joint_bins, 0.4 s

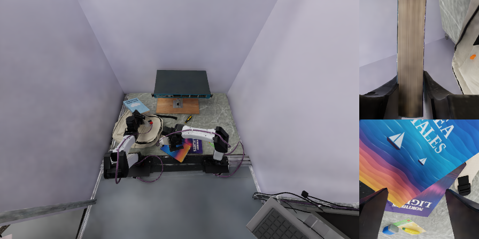R joints 70 102 81 -63 -3 -35, 119 -3 112, -1 13 -99, 96 28 3, 79. L joints 3 61 22 22 7 105, 360 335 188, 95 -8 -29, -26 24 -93, 22. Camera -180 12 975, 51 -3 -86, -2 -100 3

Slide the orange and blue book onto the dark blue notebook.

151 159 159 121 127 93 232 128 128 128 128 128 128 1
